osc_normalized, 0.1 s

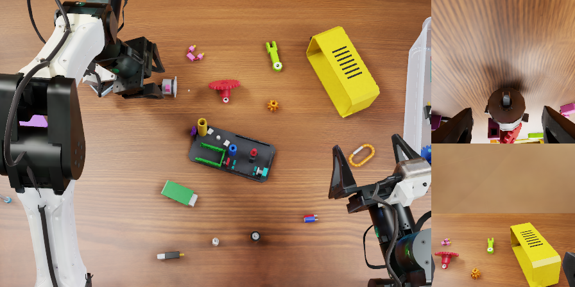R 242 -212 202, 98 20 0, 20 -98 -9, 95. L 432 129 34, -1 -50 -86, 100 -5 2, 50. Camera 19 35 906, 31 -2 -95, -1 -100 1

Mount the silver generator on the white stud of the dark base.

[0.000, 0.000, 0.000, 0.000, 0.000, 0.000, -1.00, 0.002, -0.007, -0.014, 0.000, 0.000, 0.000, -0.05]
